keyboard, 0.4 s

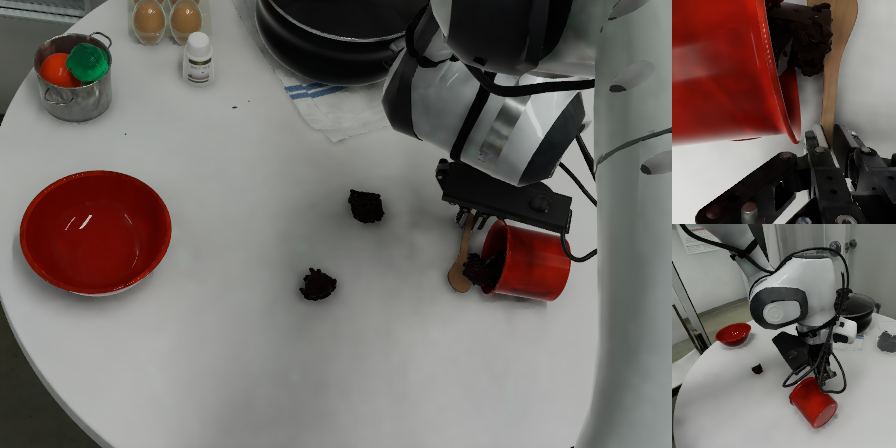R 299 848 619, 1 100 0, -96 1 27, 9. Camera 862, 12 81 57, 99 -15 0

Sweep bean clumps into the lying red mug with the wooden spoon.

> a2 r8 w2 q11 j7 x9
